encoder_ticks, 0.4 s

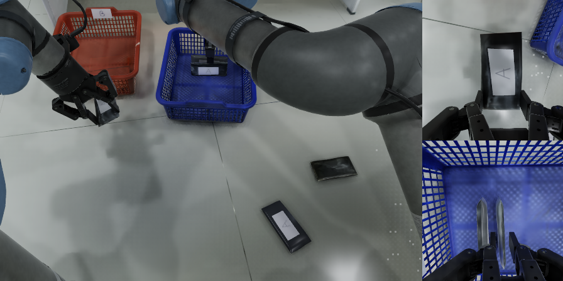R joints -61 -143 -49 -78 90 122, 782 -22 77, 0 0 -100, -100 6 0, 20. L joints -72 -93 -117 -65 69 -1, 492 228 144, 5 -37 -93, 32 -87 37, 52. Camera 0 -3 703, 60 -2 -80, -1 -100 2
1353,426,1486,1158,3073,3433,20,1234,995,721,1308,2828,2038,52

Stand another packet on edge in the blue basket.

1345,491,1397,1252,3095,3302,44,1232,978,766,1257,2782,2091,11
